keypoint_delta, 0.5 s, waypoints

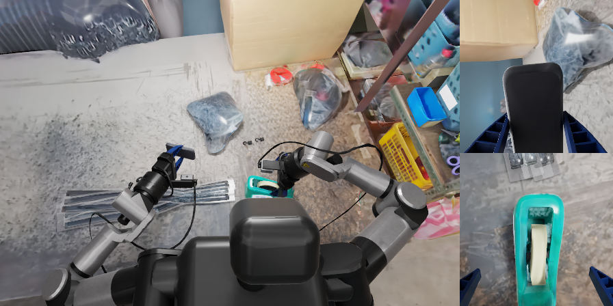R 171 1048 367, -34 94 4, 9 -1 100, 101. L -176 956 440, 37 39 84, -2 91 -41, 48. Camera 1218, 0 91 42, 100 0 0

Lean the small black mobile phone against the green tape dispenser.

R500500500499500495500500504 L544445513533401527533477477
